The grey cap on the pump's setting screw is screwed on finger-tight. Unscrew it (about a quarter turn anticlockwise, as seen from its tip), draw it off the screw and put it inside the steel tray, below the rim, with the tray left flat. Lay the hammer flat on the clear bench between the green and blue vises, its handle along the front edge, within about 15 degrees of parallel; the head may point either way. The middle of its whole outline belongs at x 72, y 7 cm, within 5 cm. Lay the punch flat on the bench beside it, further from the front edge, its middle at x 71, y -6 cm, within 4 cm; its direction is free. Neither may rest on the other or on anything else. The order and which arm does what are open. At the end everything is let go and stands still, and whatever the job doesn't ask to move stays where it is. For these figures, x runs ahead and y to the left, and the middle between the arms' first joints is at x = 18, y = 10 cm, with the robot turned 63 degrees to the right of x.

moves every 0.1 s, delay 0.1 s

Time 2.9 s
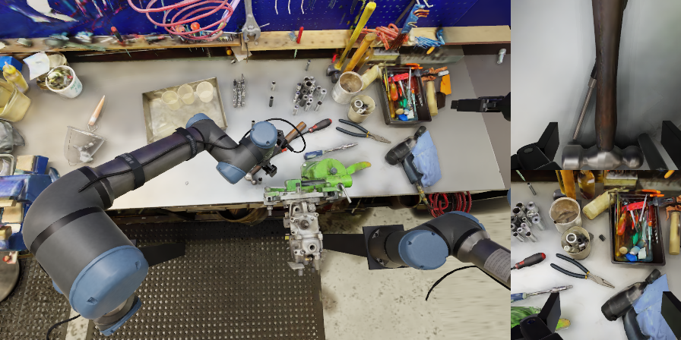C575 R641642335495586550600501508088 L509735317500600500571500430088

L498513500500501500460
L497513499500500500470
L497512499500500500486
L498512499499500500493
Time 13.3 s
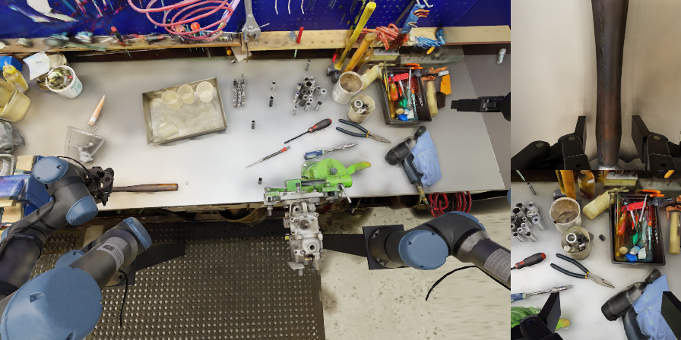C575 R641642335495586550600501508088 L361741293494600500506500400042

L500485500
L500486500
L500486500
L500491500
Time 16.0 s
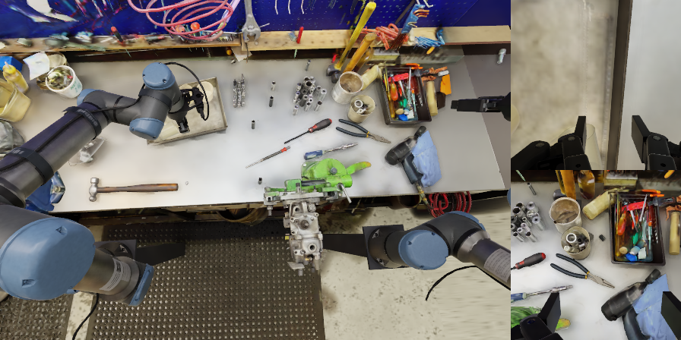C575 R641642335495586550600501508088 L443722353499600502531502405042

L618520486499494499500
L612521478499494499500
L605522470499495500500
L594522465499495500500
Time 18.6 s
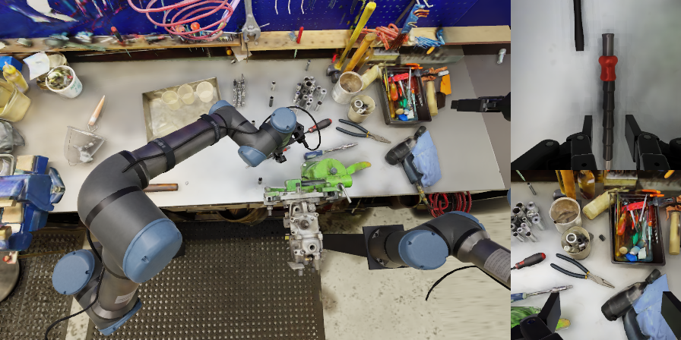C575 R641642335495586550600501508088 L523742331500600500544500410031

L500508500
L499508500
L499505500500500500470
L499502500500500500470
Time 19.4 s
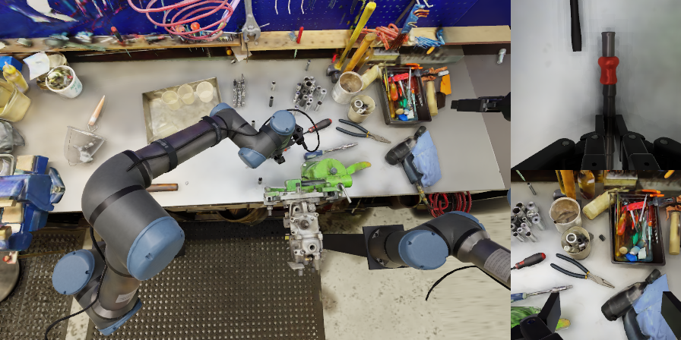C575 R641642335495586550600501508088 L523744331500600500544500410011

L500500500500500500489
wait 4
L500495500
L500490500
L500485500
L501481502
L501480501
L501480501
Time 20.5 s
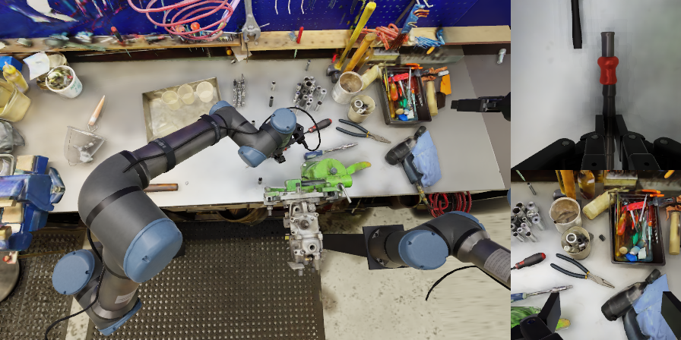C575 R641642335495586550600501508088 L523741331499600500544500410011

L501480501
L501481501
L501481501
L501481501
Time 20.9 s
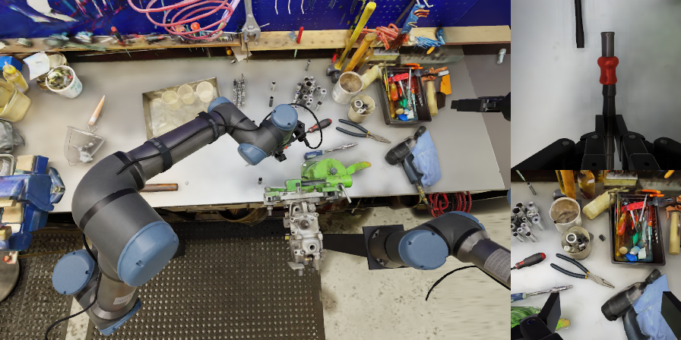C575 R641642335495586550600501508088 L523735331499600500544500410012

L502480501
L501480501
L501481501
L501482501
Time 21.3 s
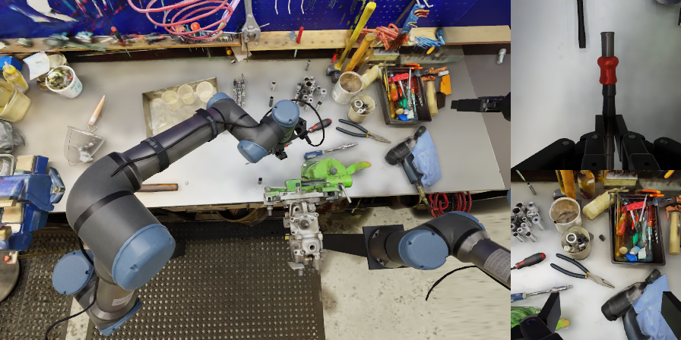C575 R641642335495586550600501508088 L523730331499600500544500410012

L501487501
L501491501
L501495501
L501496501
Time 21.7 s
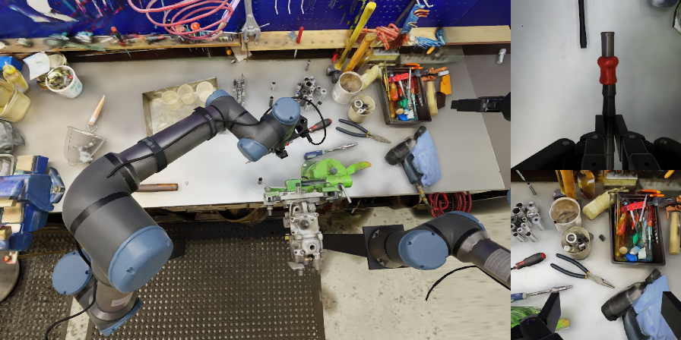C575 R641642335495586550600501508088 L523727331499600500544500410012

L501496501
L501496501
L501497501
L500498500
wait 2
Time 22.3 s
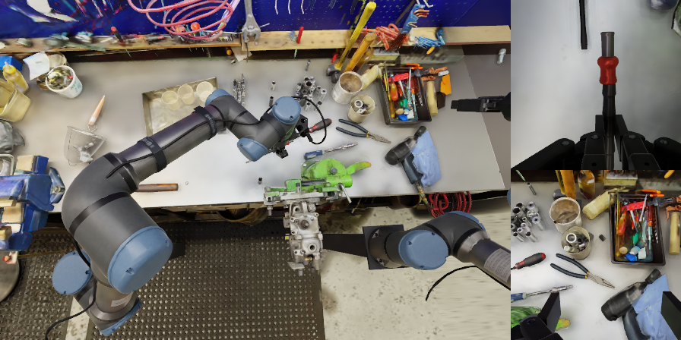C575 R641642335495586550600501508088 L523726331500600500544500410012

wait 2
L496500502
L483499509500501500490
L464497518500503500490
L444496525500505500490
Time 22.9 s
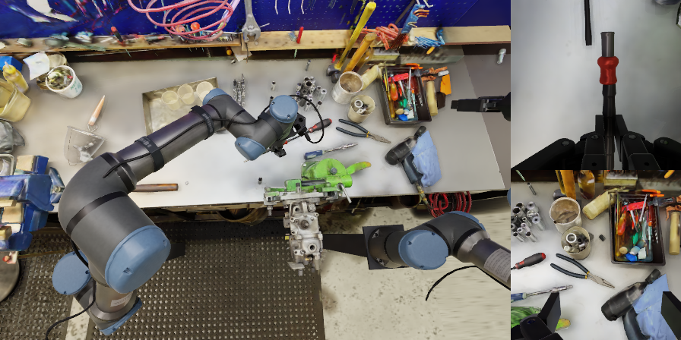C575 R641642335495586550600501508088 L518726334500600500543500410012

L428495528500506500490
L413495527500507500490
L401496523500508500490
L393498516500509500490
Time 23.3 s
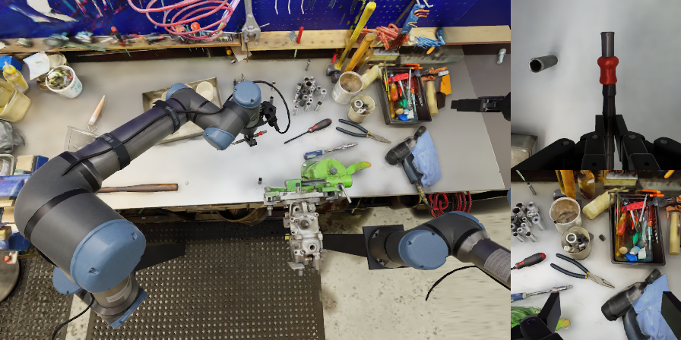C575 R641642335495586550600501508088 L492724342500600500536500407012

L389501507500509500490
L388503497500509500490
L391506487500509500490
L398509477500510500490
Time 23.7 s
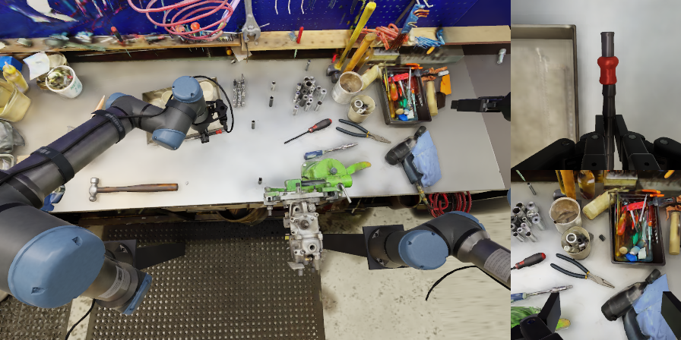C575 R641642335495586550600501508088 L447725343499600500523500403012

L407511469500509499490
L419513464500509499490
L431514463500508500490
L444514464500507500490
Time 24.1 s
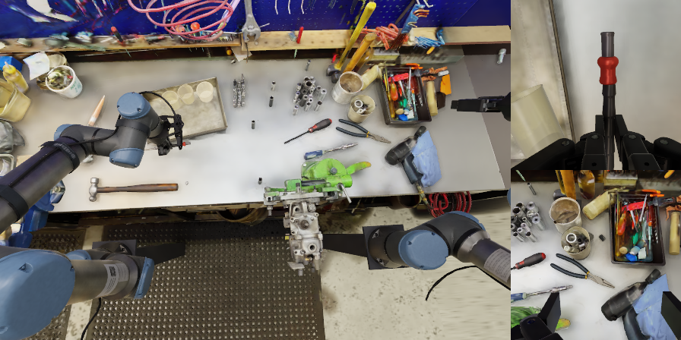C575 R641642335495586550600501508088 L416730330500600500512500401012

L457512468500505500490
L470509475500504500490
L483506484
L493503493
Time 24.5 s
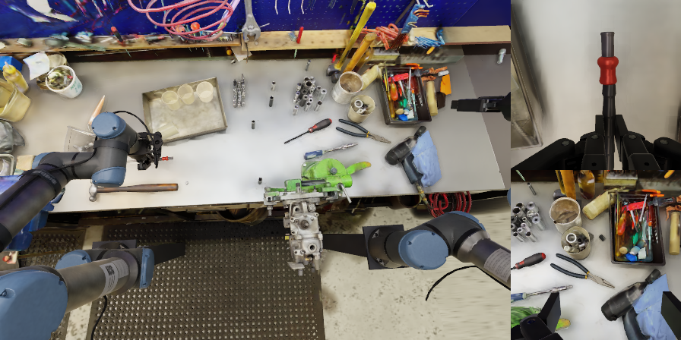C575 R641642335495586550600501508088 L403733320500600500506500400012

L498501498
hold
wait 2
L500505500
L500510500
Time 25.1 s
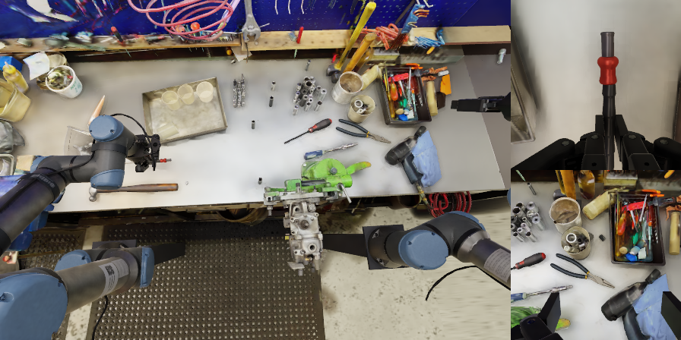C575 R641642335495586550600501508088 L403734320500600500506500400012

L500515500
L500516499
L500516499
L500516499
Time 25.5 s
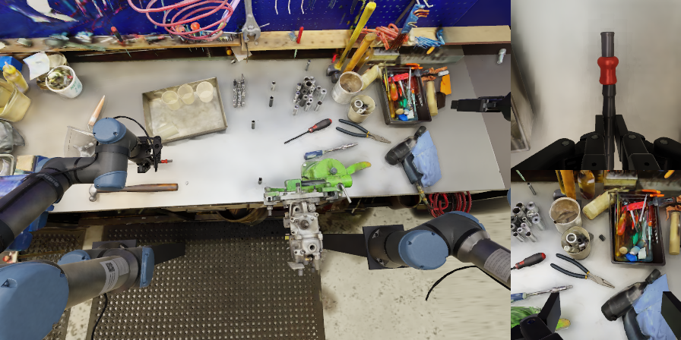C575 R641642335495586550600501508088 L403739320500600500506500400012

L500514500
L500513499
L500510499
L500509499
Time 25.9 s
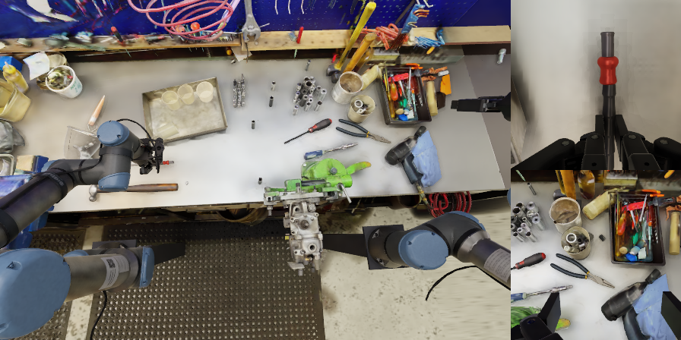C575 R641642335495586550600501508088 L402743320500600500506500400012

L500505500500500500523
L500503499500500500523
L500501499499500500523
L500501499499500500513
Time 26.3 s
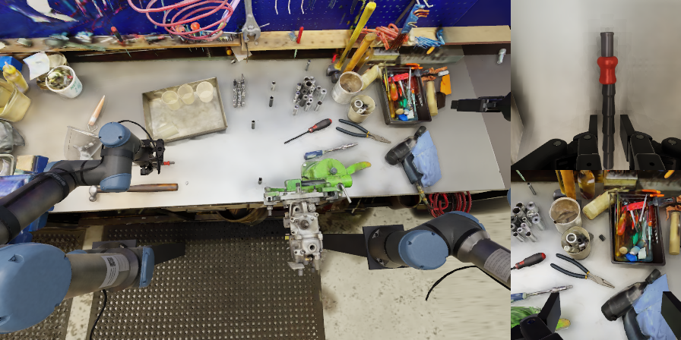C575 R641642335495586550600501508088 L402744320500600500506501400028

hold
hold
hold
hold
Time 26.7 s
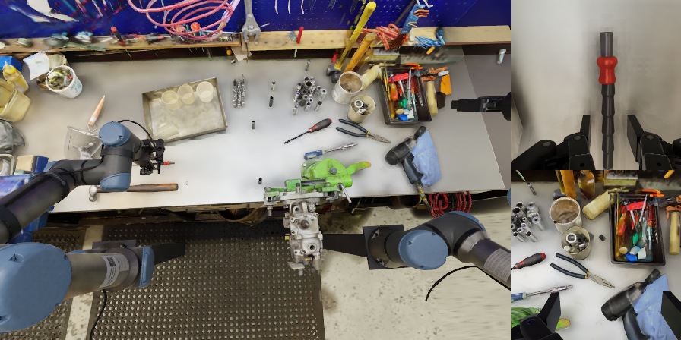C575 R641642335495586550600501508088 L402744320500600500506500400034

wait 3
L500496500
L500491500
L500486501
L500484502
L500484502
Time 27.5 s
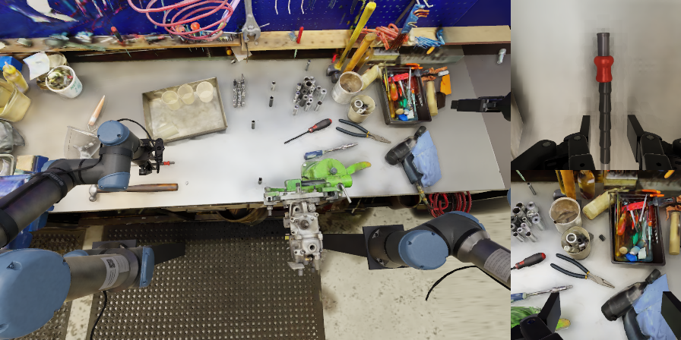C575 R641642335495586550600501508088 L402742319500600499506499400034

L500485502
L500485501
L500486501
L500490501
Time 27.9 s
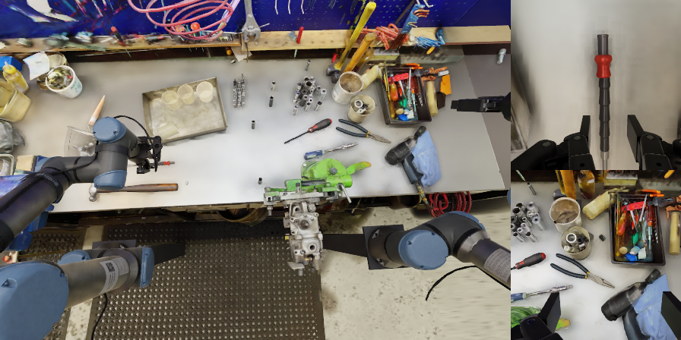C575 R641642335495586550600501508088 L402736319500600499506499400034

L500495502
L500498501
L500498501
hold
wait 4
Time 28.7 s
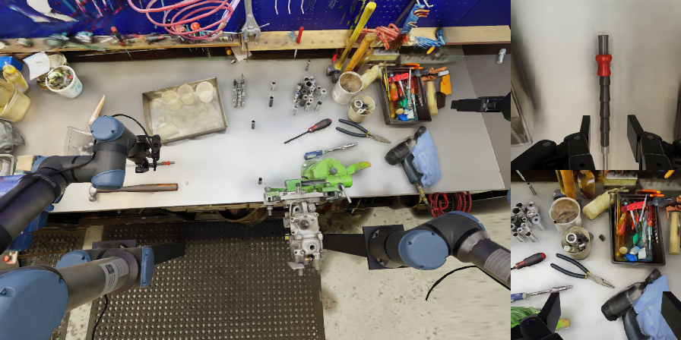C575 R641642335495586550600501508088 L403735320500600500506500400034

hold
L502499500
L505499498500502501500
L511497496499505503500
L517495493498508506500
L523493490498510508500
L528492486498512510500
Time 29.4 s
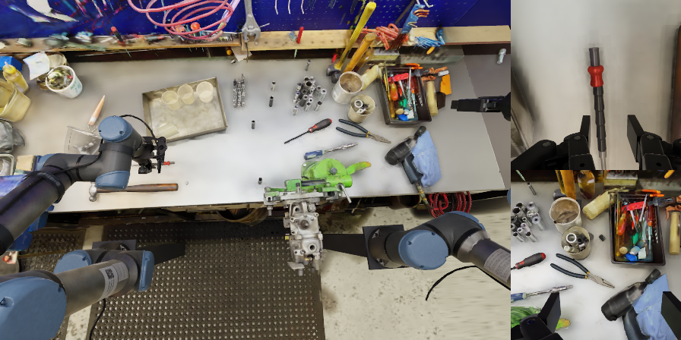C575 R641642335495586550600501508088 L408733317493600498498498400034

L532490484498514511500
L536487482498516513500
L539484479499518514500
L542480475501521516500
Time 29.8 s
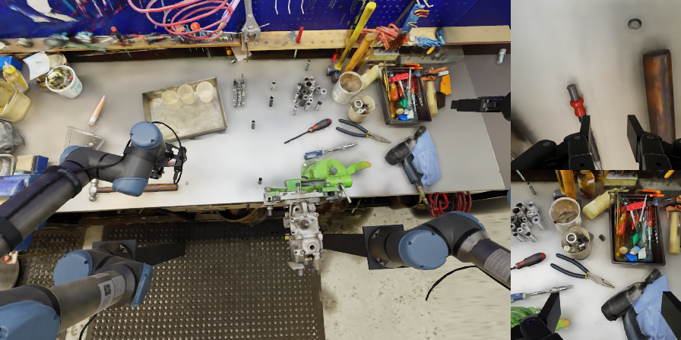C575 R641642335495586550600501508088 L421728311477597499479494402034

L545476473503522517500
L547473470505524517500
L550469467507525517500
L552466463509526516500
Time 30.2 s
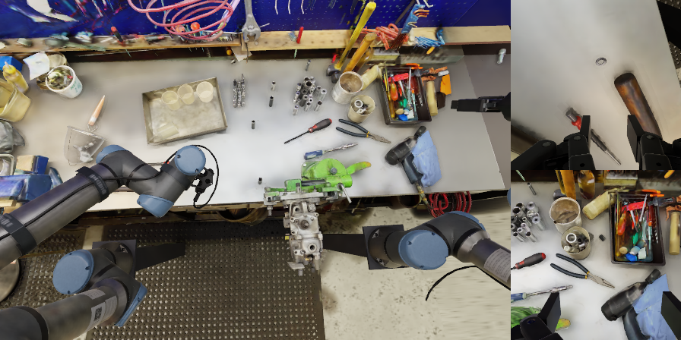C575 R641642335495586550600501508088 L438718300459590514452492413034

L554462459511527515500
L555460454513528514500
L556457449515529513500
L556455444516530511500
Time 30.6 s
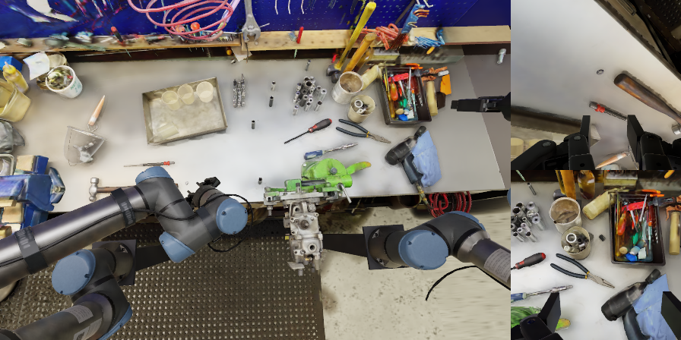C575 R641642335495586550600501508088 L458703284453577543426492433034

L554453440516530509500
L552453434517530507500
L549453430517529505500
L544454426517529503500
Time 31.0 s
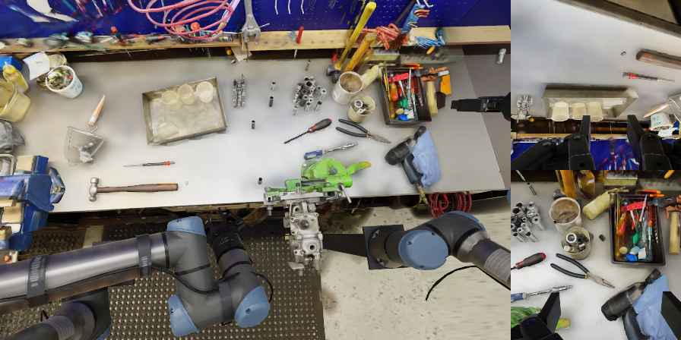C575 R641642335495586550600501508088 L477686261469560574407495465034

L539455424516527502500
L533457423515526500500
L527460425513524499500
L520464429511523498500
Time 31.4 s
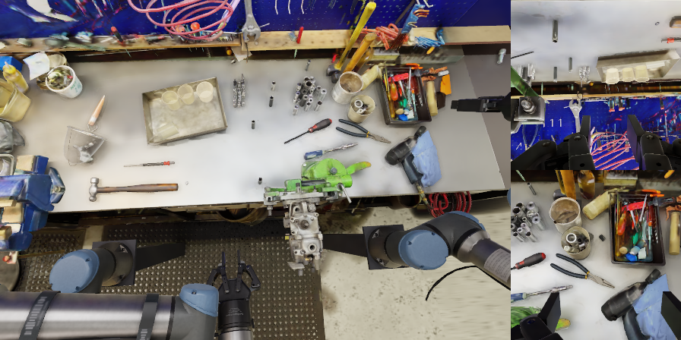C575 R641642335495586550600501508088 L489671237493546589400498493034

L515469435510520498500
L511474443508517498500
L508479453507514498500
L505485465505510499500
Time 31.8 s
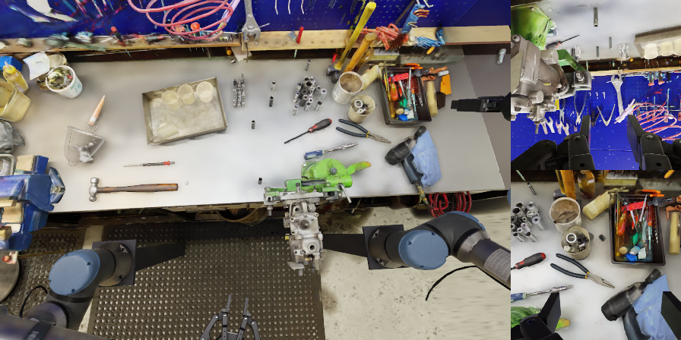C575 R641642335495586550600501508088 L495658212519534592402500520034

L502492478503506499500
L501497490
L501500497
hold
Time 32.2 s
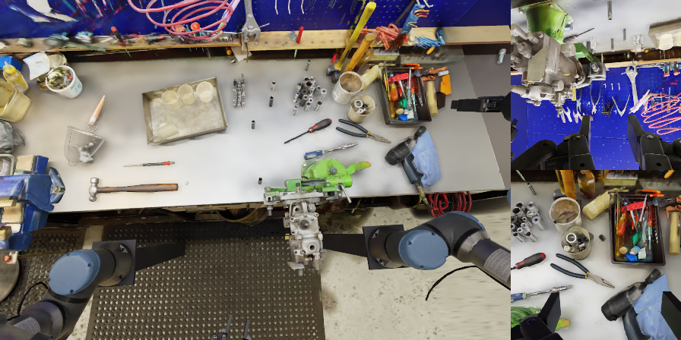C575 R641642335495586550600501508088 L495656206524531592403500525034

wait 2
L502501500
L507500500501499501500
L513500501502498503500
L520499501504497504500
L525499502505496505500
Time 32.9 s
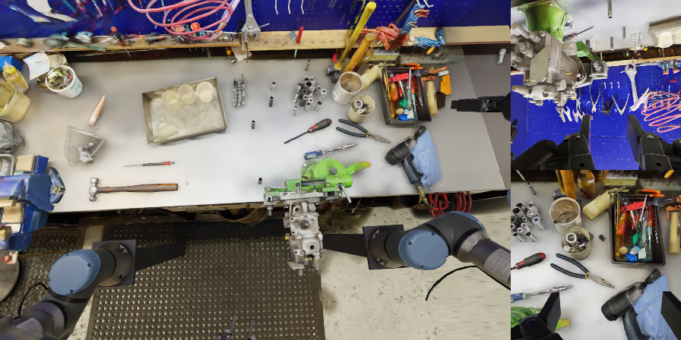C575 R641642335495586550600501508088 L499656207521530593403497523034

L530500503506495506500
L534501505506494507500
L537502507507494508500
L539503508507494508500
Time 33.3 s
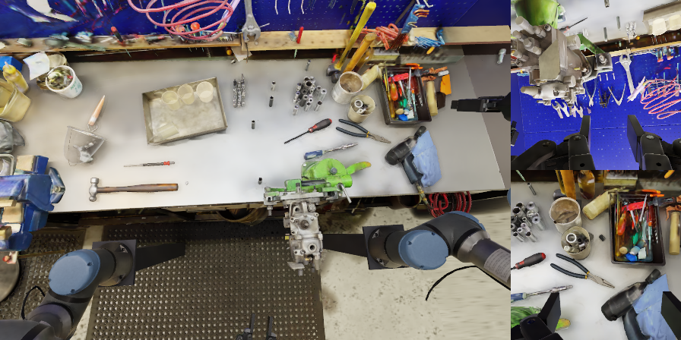C575 R641642335495586550600501508088 L509655208514524596402488517034

L539505510508494509500
L539508512508494509500
L538510515508495510500
L537511516507495510500
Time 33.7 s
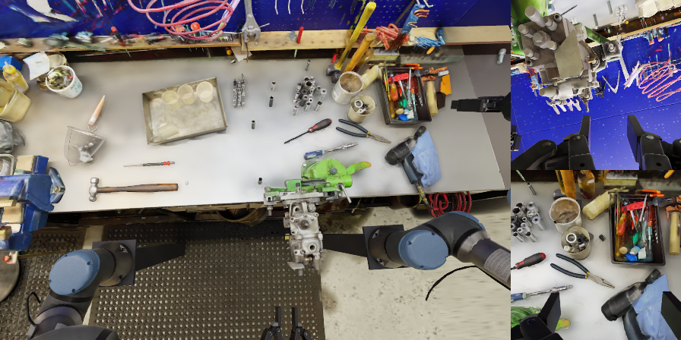C575 R641642335495586550600501508088 L525658213503515599404474507034

L534512517507495510500
L531514517507496509500
L527515518506497508500
L524515518505497508500
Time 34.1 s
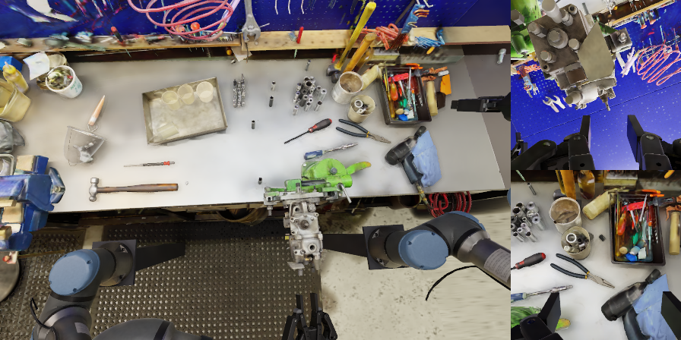C575 R641642335495586550600501508088 L537662219497506600407463499034

L520514517505497507500
L516513515504498507500
L513511512503498505500
L509508509502499504500
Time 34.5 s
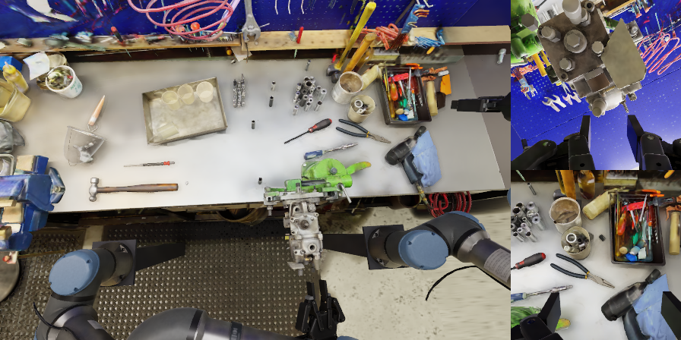C575 R641642335495586550600501508088 L543666225493501600411455494034

L505506506502499502500
L501503503
L501502501
hold
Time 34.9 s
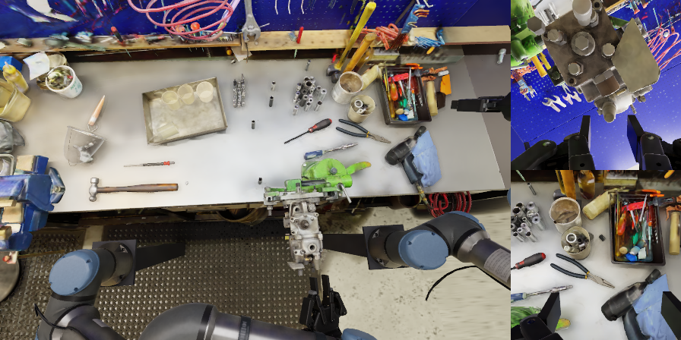C575 R641642335495586550600501508088 L544668226493499600412453493034

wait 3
L499499504
L498498509501500501500
L497497513501500501494
L498495514501500500494
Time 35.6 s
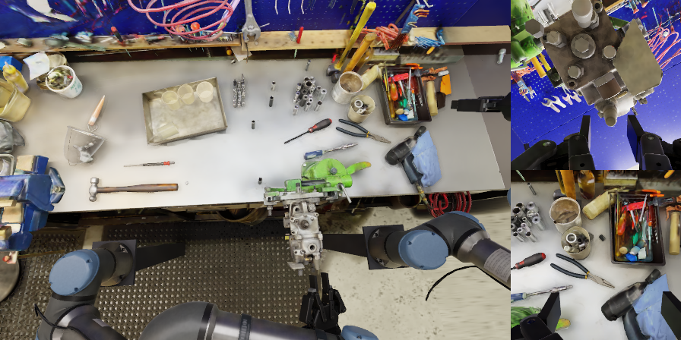C575 R641642335495586550600501508088 L544668228492498600412453493034

L498496513500500499492
L499497513
L498497511
L499497509
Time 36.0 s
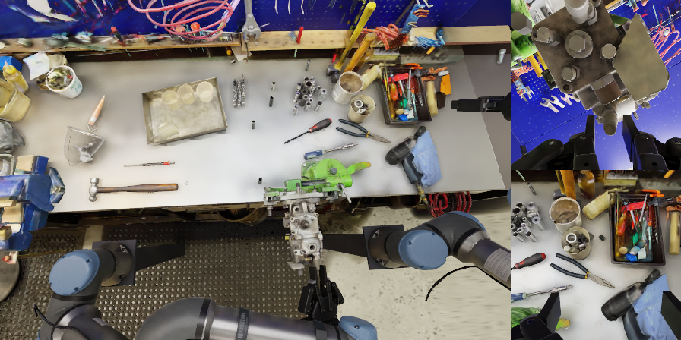C575 R641642335495586550600501508088 L544668233492498600412453492026

L499497507
L500497505
L499497504
L499497502
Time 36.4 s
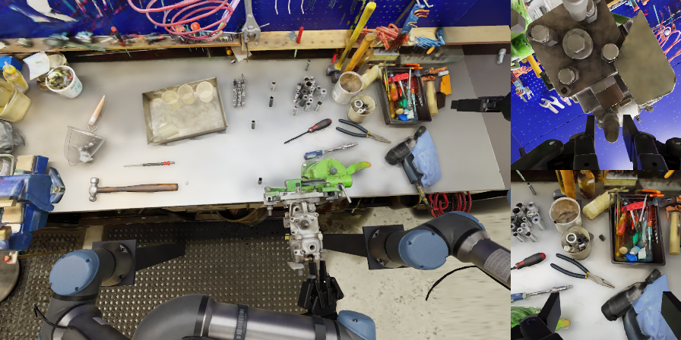C575 R641642335495586550600501508088 L544667235492498600412453492026

L499497502500500500494
L500498501500500500494
L500498501500500500494
hold
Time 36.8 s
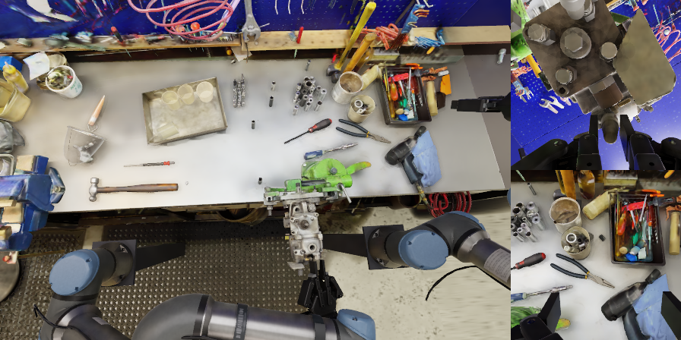C575 R641642335495586550600501508088 L543667235492498600412453492021

hold
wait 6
L500499500500500500480
L500499500500500500480
L500499500500500500481
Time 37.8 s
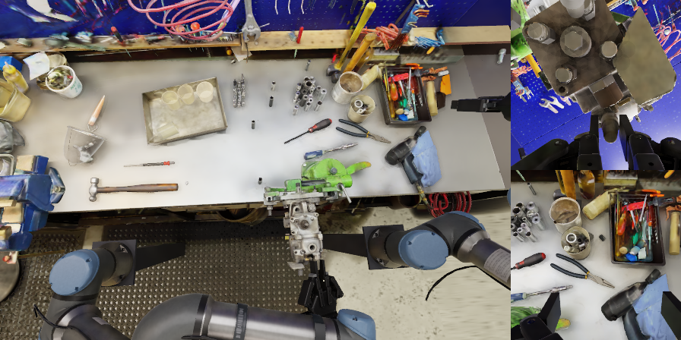C575 R641642335495586550600501508088 L543667236492498600412453492015

L500500500500500500485
L500500500500500500485
L500500500500500500485
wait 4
L500500500501501492490
L500500500501501484490
L500500500502501472490
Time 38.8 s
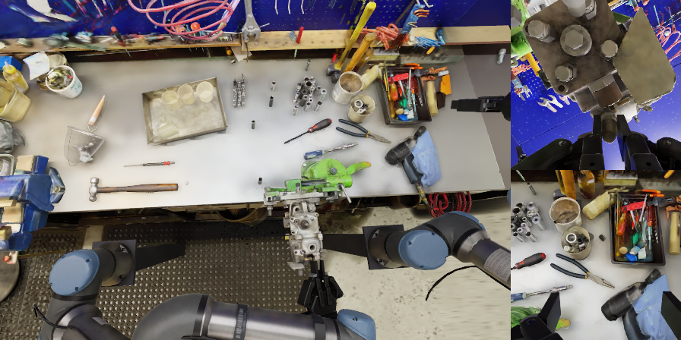C575 R641642335495586550600501508088 L543667236493498600408461492015

L500501500502500466490
L500501500503501459490
L501501500503501456490
L501501500503501454490
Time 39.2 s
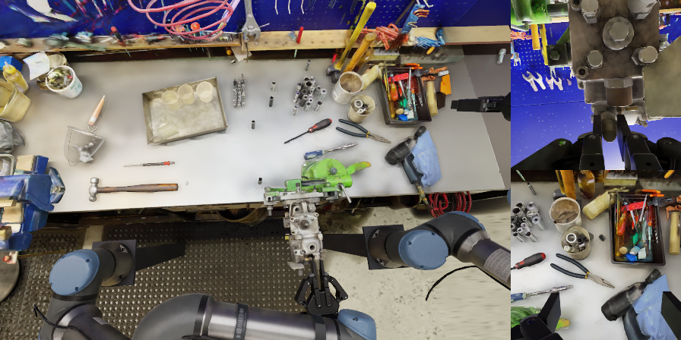C575 R641642335495586550600501508088 L543667236492498600400501492015

L501501500503501454490
L501501500503501457490
L501501500503501460490
L501501499502501468490
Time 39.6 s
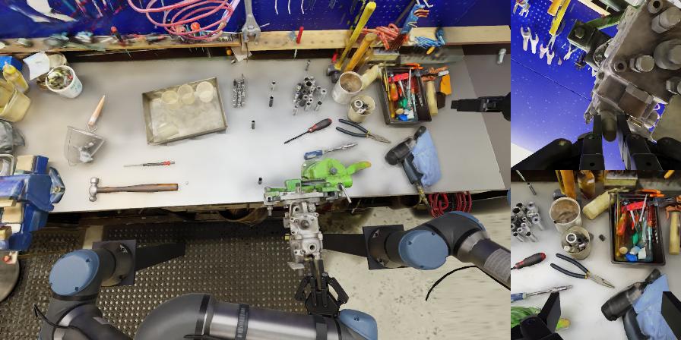C575 R641642335495586550600501508088 L543667236492497600420560495015

L501501499501501474490
L502501498501501480490
L502501498501501480490
L502501497501501483490
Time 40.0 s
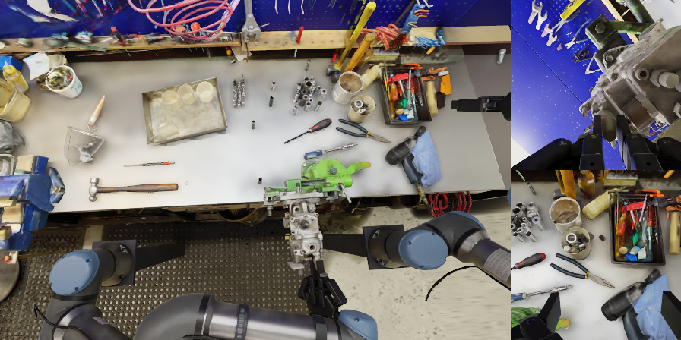C575 R641642335495586550600501508088 L543667235492498600439579497015

L502501496501501485490
L502501494501501492490
L502502493500501496490
L502502489
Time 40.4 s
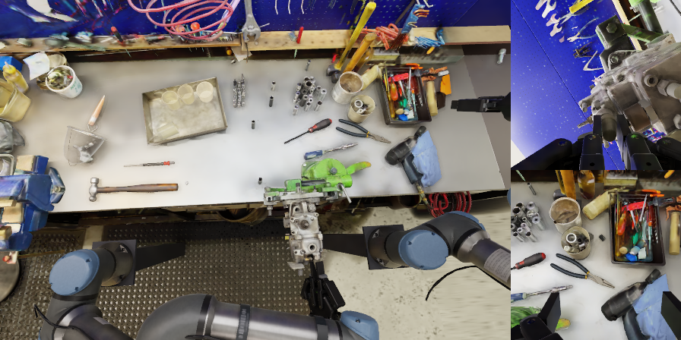C575 R641642335495586550600501508088 L543667234492498600453588498015

L501502491
L500501492
L501504493
L501504493
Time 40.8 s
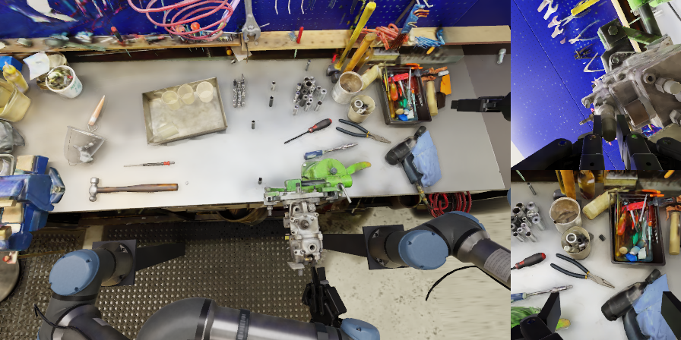C575 R641642335495586550600501508088 L544666231493498600454589498015

L501504492
L501504493499500501490
L501504495
L501501493
